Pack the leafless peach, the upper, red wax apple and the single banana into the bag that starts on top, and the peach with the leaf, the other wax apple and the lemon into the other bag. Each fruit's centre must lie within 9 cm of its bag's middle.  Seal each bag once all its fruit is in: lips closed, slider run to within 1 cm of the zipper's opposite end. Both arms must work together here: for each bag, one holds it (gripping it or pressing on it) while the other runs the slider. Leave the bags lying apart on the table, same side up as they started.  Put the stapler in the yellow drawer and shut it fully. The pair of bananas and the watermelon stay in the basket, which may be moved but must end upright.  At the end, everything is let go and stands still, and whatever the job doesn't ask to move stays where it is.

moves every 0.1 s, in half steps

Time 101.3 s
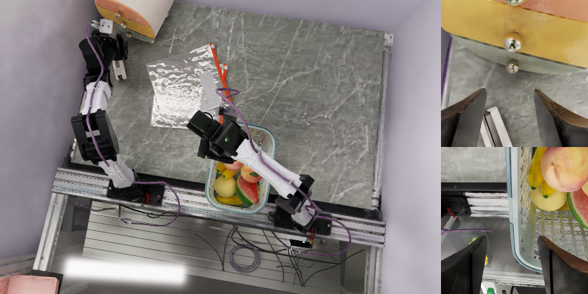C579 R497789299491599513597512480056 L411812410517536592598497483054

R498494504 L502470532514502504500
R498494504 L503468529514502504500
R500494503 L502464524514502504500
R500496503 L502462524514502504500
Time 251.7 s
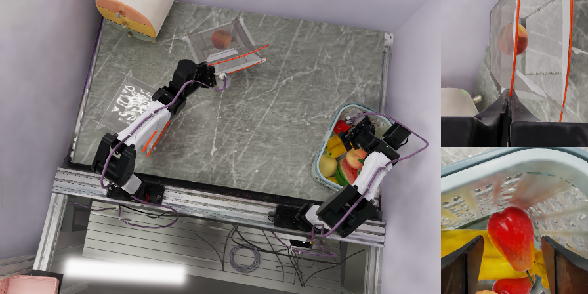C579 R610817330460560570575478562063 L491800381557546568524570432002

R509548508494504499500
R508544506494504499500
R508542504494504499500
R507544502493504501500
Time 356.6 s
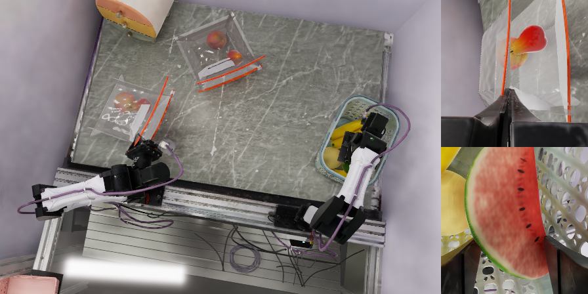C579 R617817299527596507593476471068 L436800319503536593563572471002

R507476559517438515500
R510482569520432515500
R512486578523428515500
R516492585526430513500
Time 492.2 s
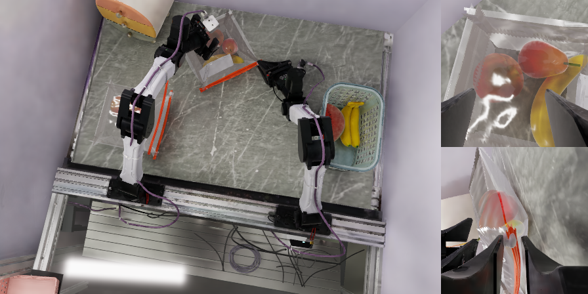C579 R539833396462533586515594470021 L495818413569547555560506420077

R450496476493490501500 L491536492491498508500
R450496476493490501500 L491536492491498508500
R451496478493490504500 L492536491491498508500
R452496480493488504500 L492536491491500508500
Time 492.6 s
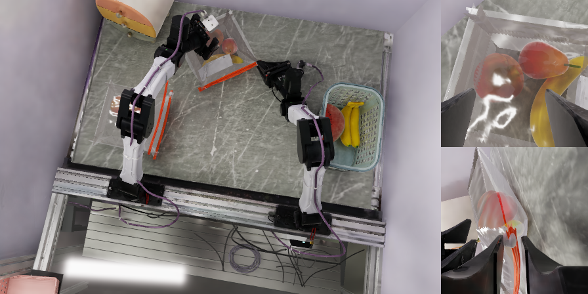C579 R538833396464535586515594468021 L495818414568546556561507421077

R458498483495486504500 L493536488489500506500
R474498487497488503500 L494536487488502507500
R491496495500492503500 L496536483487502506500
R497496497 L498536481487502506500
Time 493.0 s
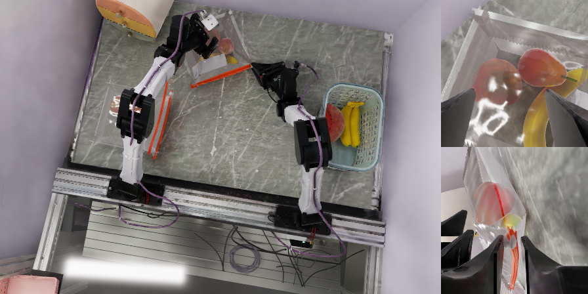C579 R534833394461537585515593467021 L494818415567546558562508422077

R497496497 L498536481487502506500
R499496498 L498536481487502506500
R499496498 L498536481487502506500
R500496500 L498536481487502506500
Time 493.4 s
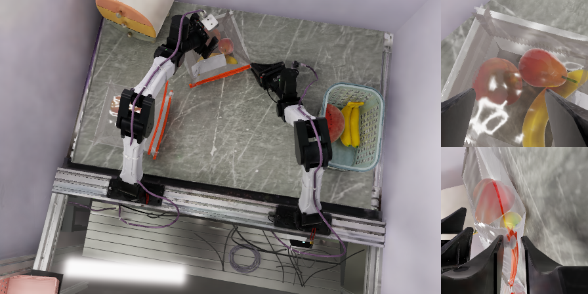C579 R533833393459537584515593467021 L494818415567546558562508422077

R503496500 L498536481487504506500
R504496502 L499536480487504506500
R505496503 L499536480487504506500
R507496505 L499536480487504506500
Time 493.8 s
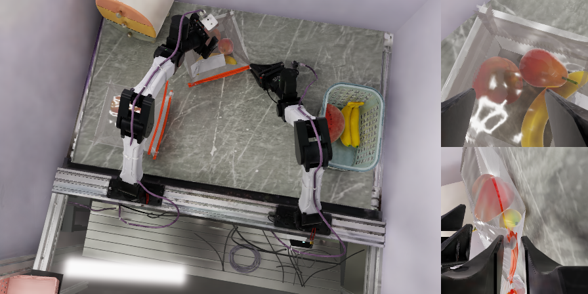C579 R532833393457537583515593466021 L494818415567546558562508422077

R508496506 L501536479487504506500
R508496506 L501536479487504506500
R508496506 L501536479487504506500
R508496506503504497520 L499536480487504506500
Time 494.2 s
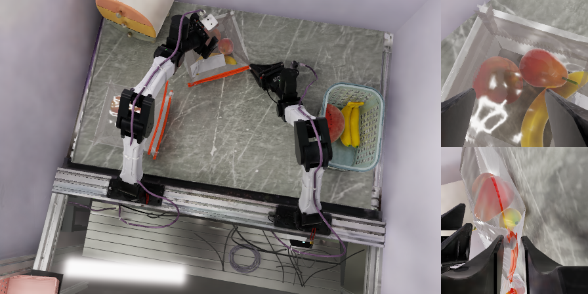C579 R532833393457537582515593467023 L494818415567546558562508422077

R508496506503504497520 L499536480487504506500
R509498508503506497516 L499536480487504506500
R524506514499512496500 L501536479487504506500
R531512516498516494500 L499536480487504506500
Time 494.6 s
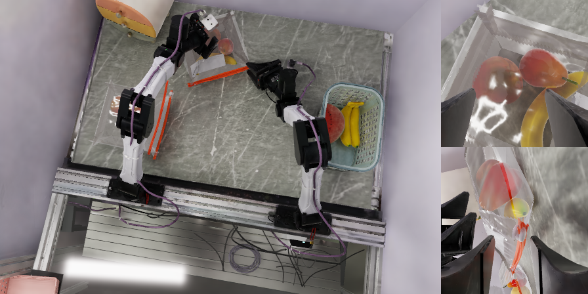C579 R529831391451533581515594470040 L494818415567546558562508422077

R530514514496516495500 L499534480487504506500
R529512513496514495500 L499534480487504506500
R527510504496520495500 L499534480487504506500
R522508495496522498500 L499534480487504506500
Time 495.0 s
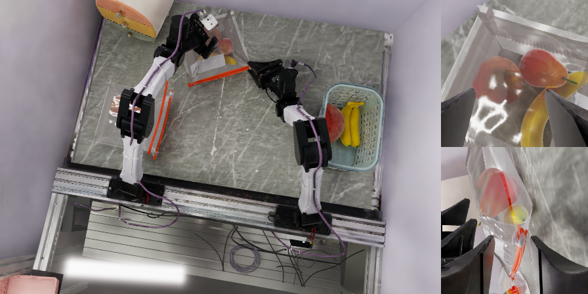C579 R531831393456534583515594469040 L494818415567546558562508422077

R514506489496518498500 L499534480487504506500
R510506481496520501500 L499534480487504506500
R501508476497518503500 L499534480487504506500
R494508474495516504500 L499534480487504506500
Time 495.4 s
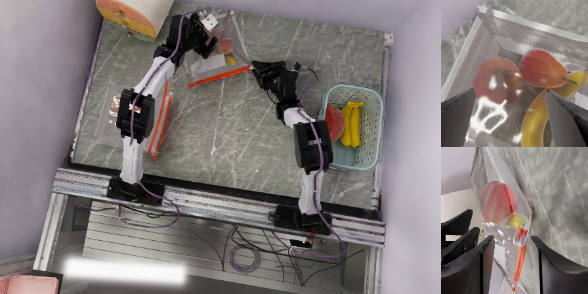C579 R534830392465535587515594468041 L494818415567546558562508422077

R488512479495512504500 L499534480487504506500
R487514487497508505500 L499534480487504506500
R488516489497504505500 L499534480487502506500
R488514489497502505500 L499534480487502506500
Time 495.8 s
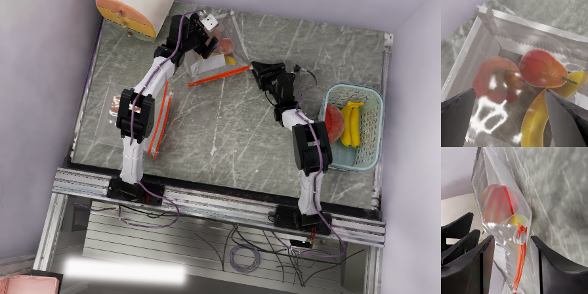C579 R534830392469535588514594468041 L494818415567546558562508422077

R488514489497502505500 L499534480487504506500
R488514489497502505500 L499534480487504506500
R488514489497502505500 L499534480487504506500
R487514487495500507500 L499534480487502506500
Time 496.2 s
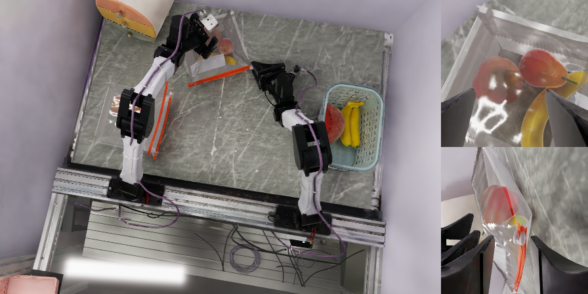C579 R534830392470535589513594467041 L494818415567546558562508422077

R489514486497500505500 L499534480487504506500
R488512489 L499534480487504506500
R492512491 L499534480487504506500
R499512496 L499534480487502506500
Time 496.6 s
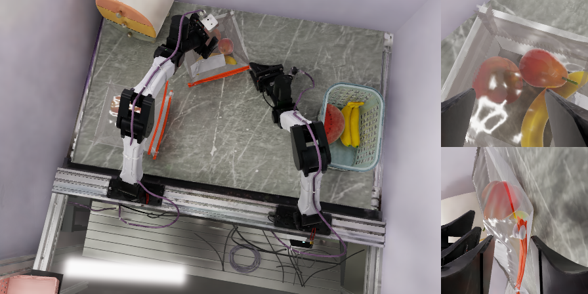C579 R532830391469534589511594468041 L494818415567546558562508422077

R505512496 L499534480487502506500
R505512496 L499534480487502506500
R503512497 L499534480487504506500
R503510497 L499534480487504506500
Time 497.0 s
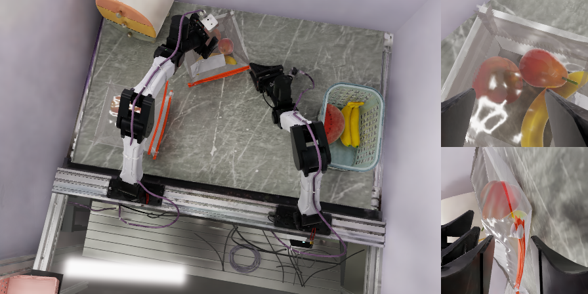C579 R532830391469535588511594467041 L494818415567546558562508422077

R503508500 L499534480487502506500
R503508500 L499534480487502506500
R503508500 L499534480487504506500
R503508500 L499534480487504506500
R503508500 L499534480487504506500
R503508500 L499534480487502506500
R503508500 L499534480487502506500
R503506500 L499534480487502506500
R503506500 L499534480487504506500
R503506500 L499534480487504506500
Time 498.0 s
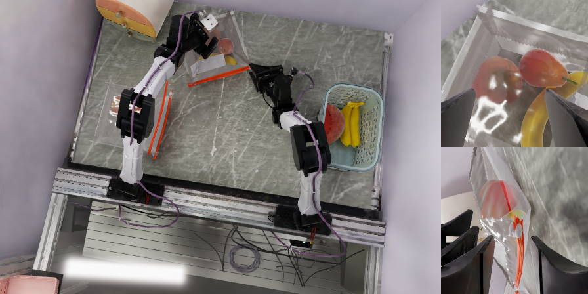C579 R532831390469535588511594467041 L494818415567546558562508422077

L499534480487502506500
L499534480487504506500
R500506500 L499534480487504506500
R500512497 L499534480487502506500
R502514496 L499534480487504506500
R502516496 L499534480487504506500
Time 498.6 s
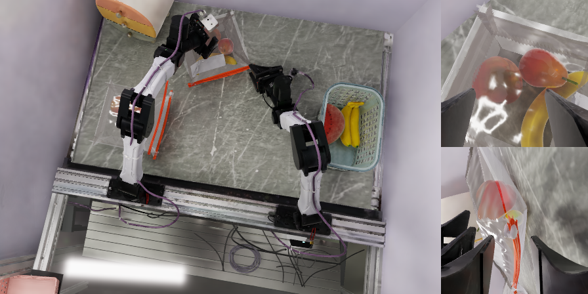C579 R532832390469536588511593466041 L494818415567546558562508422077

R502510496 L499534480487502506500
R500504497 L499534480487502506500
L499534480487502506500
R500496497 L499534480487504506500
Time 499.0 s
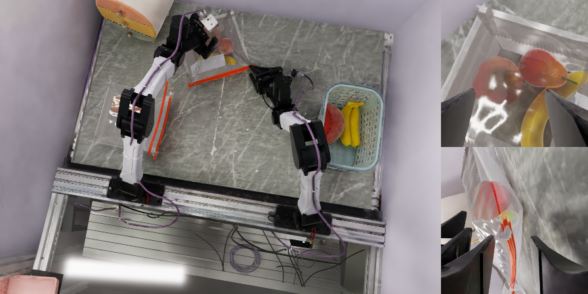C579 R532834390469537587511593465041 L494818415567546558562508422077

L499534480487502506500
L499534480487502506500
L499534480487502506500
R498494501 L499534480487502506500
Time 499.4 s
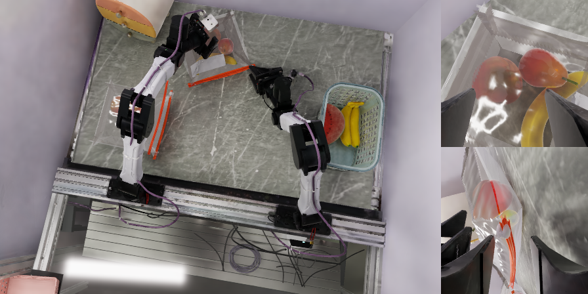C579 R532834389469536588511593466041 L494818415567546558562508422077

R498496501 L499534480487504506500
L499534480487504506500
L499534480487504506500
L499534480487502506500
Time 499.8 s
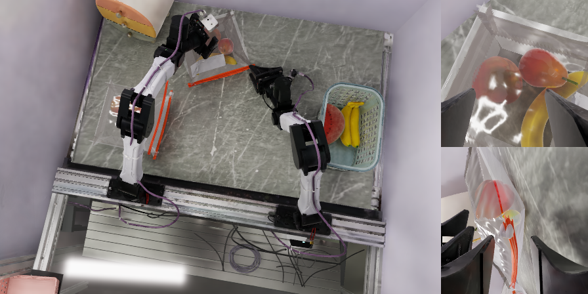C579 R532833390468535588511594467041 L494818415567546558562508422077

L499534480487502506500
R502502499500500500494 L499534480487504506500
R502502499500500500494 L499534480487502506500
R500502500500500500489 L499534480487504506500
R500500500500500500489 L499534480487502506500
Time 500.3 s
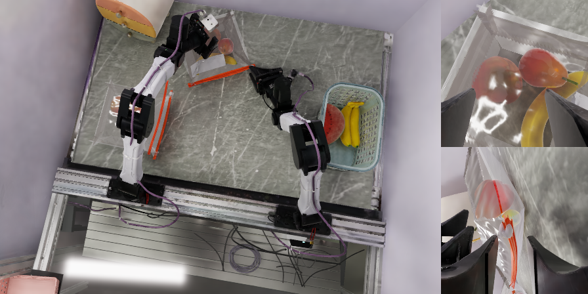C579 R532833390468535588511594467031 L494818415567546558562508422077

R500500500500500500489 L499534480487502506500
R501500502500500500489 L499534480487502506500
R500500500500500500489 L499534480487502506500
R500500500500500500489 L499534480487504506500
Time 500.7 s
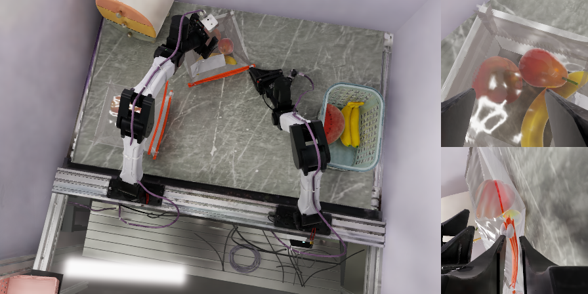C579 R532833390468535588511594467016 L494818415567546558562508422077

R500502500497500500491 L499534480487504506500
R500504500497500500492 L499534480487502506500
R500504500497500500493 L499534480487502506500
R500502500497500500495 L499534480487502506500
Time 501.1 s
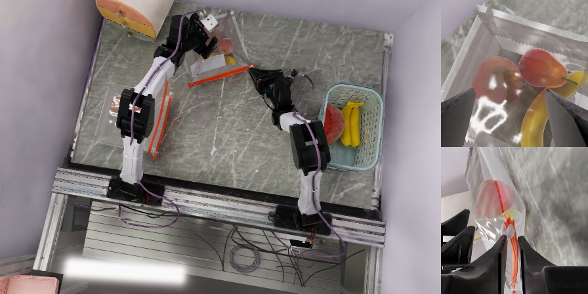C579 R532833390468535588511594467014 L494818415567546558562508422077

R500502500497500500504 L499534480487504506500
L499534480487502506500
L499534480487502506500
L499532480487502506500
L499532480487502506500
L499532480487502506500
L499532480487502506500
L499534480487504506500
L499532480487502506500
L499532480487502506500
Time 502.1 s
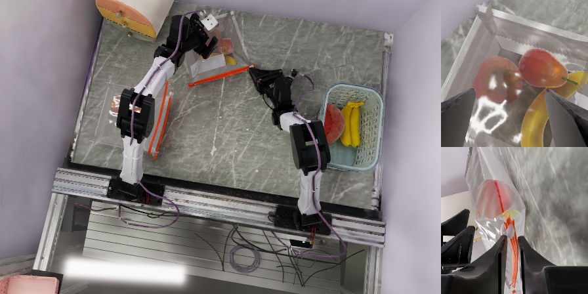C579 R532833390468535588511594467014 L494818415567546558562508422077

L499532480487502506500
L499532480487502506500
L499532480487502506500
L499532480487502506500
R493502498 L499532480487502506500
R486502496 L499532480487504506500
R482502494 L499532480487502506500
R481502492 L499532480487502506500
R475502492 L499532480487502506500
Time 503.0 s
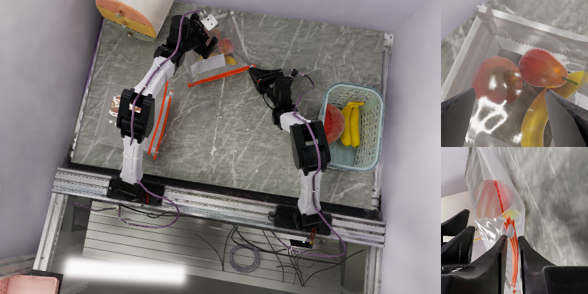C579 R532833390468535588511594466014 L494818415567546558562508422077

R471502490 L499532480487502506500
R464502488 L499532480487504506500
R460502486 L499532480487504506500
R459502484 L499532480487504506500
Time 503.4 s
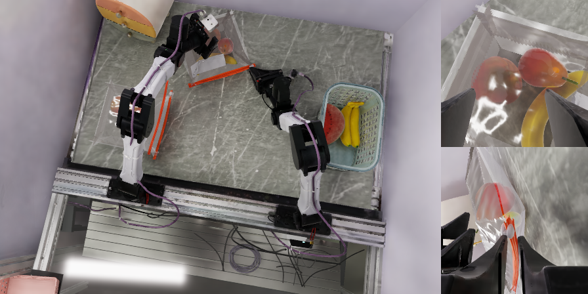C579 R532833390471536589511593466014 L494818415567546558562508422077

R459502484 L499532480487504506500
R458502483501494502500 L501532479487504506500
R459502482501492502500 L501532479487504506500
R459502482501492502500 L501532479487504506500
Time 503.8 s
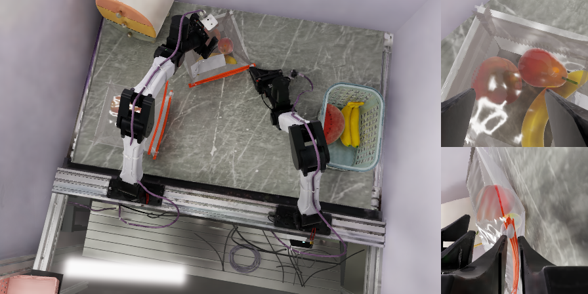C579 R532833390473536589511593466014 L494818415567546558562508422077

R459502482500492503500 L501532479487504506500
R459502482501492502500 L501532479487504506500
R459502482500492503500 L499532480487504506500
R459502482500492503500 L501532479487504506500
R459502482500490503500 L501532479487504506500
R459502482501490502500 L501532479487504506500
R459502482501490502500 L499532480487504506500
R459502482500490503500 L501532479487504506500
R459502482500490503500 L501532479487504506500
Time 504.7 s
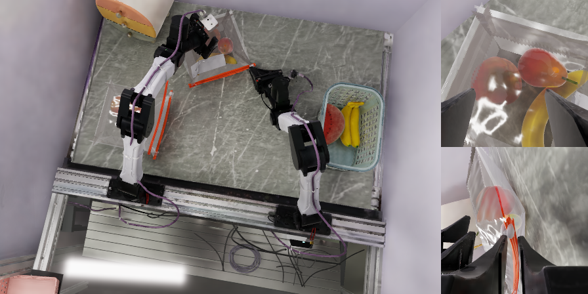C579 R532833391474536590511593466014 L494818415567546558562508422077

R500500500500500500500 L501532479487504506500
L501532479487504506500
L501532479487504506500
R496500498 L501532479487504506500
R496500498500498500517 L501532479487504506500
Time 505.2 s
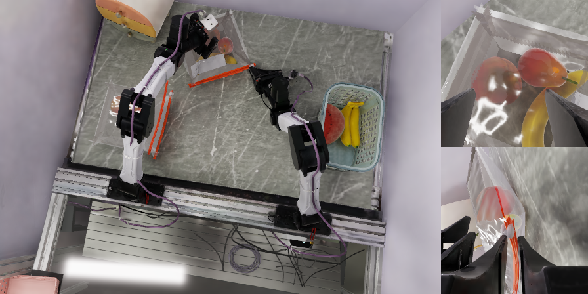C579 R532833391474536590511593466015 L494818415567546558562508422077

R496500498500498500517 L501532479487504506500
R496498498500498500514 L501532479487504506500
R494488502507498502500 L501532479487504506500
R494486502507498502500 L501532479487504506500
R494488502507498502500 L501532479487504506500
R495488504507498502500 L501532479487504506500
R500486500505492503500 L501532479487504506500
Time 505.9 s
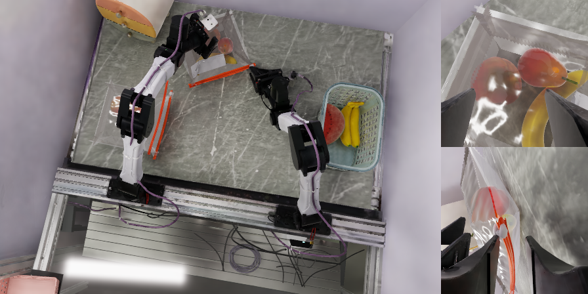C579 R532834390474538588511592463030 L494818415567546558562508422077

R503484497505486503500 L501532479487504506500
R504486499505486503500 L501532479487504506500
R512488506506492501500 L501532479487504506500
R515490509506496501500 L501532479487504506500
